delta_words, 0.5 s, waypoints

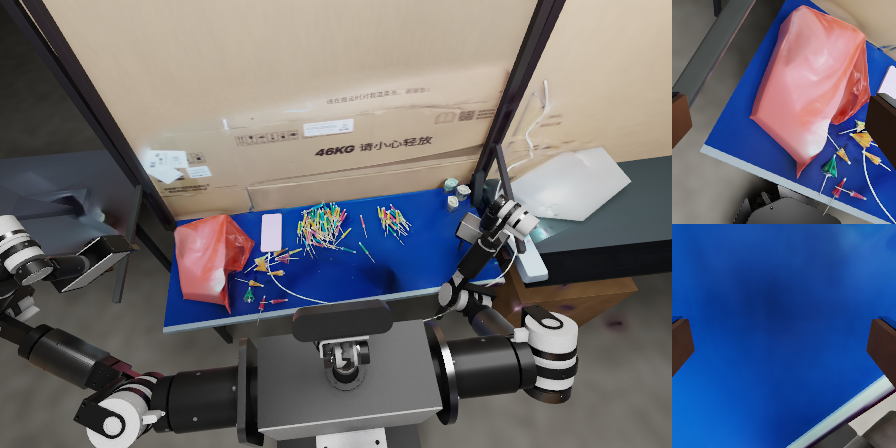R 419 1167 615, 2 100 2, 79 0 -62, 74. L -555 859 450, -4 85 53, 80 -29 52, 74. Camera 1218, -2 85 53, 100 3 0

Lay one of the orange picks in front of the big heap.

L right 162 down 64 away 77 tipnear 23 cw 24 tipleft 1
